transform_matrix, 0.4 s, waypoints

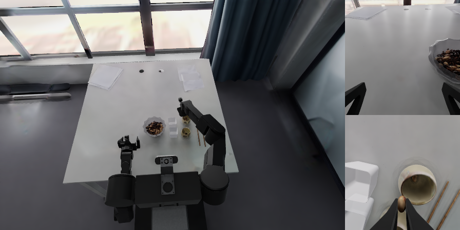R 616 -144 110, 13 6 -99, 29 -96 -2, 10. L 433 254 126, 94 0 -34, -1 -100 -3, 99. Camera -176 -9 1321, 55 -3 -83, -6 -100 0
right matrix: 0.949 0.290 0.126 0.616 0.285 -0.957 0.057 -0.144 0.137 -0.018 -0.990 0.110; gripper: 0.010
left matrix: 0.344 -0.009 0.939 0.433 -0.032 -0.999 0.002 0.254 0.939 -0.031 -0.344 0.126; gripper: 0.099

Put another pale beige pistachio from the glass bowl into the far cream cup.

right matrix: 0.958 0.264 0.115 0.620 0.262 -0.965 0.029 -0.169 0.119 0.002 -0.993 0.095; gripper: 0.007
left matrix: 0.345 -0.009 0.939 0.433 -0.033 -0.999 0.003 0.254 0.938 -0.032 -0.345 0.126
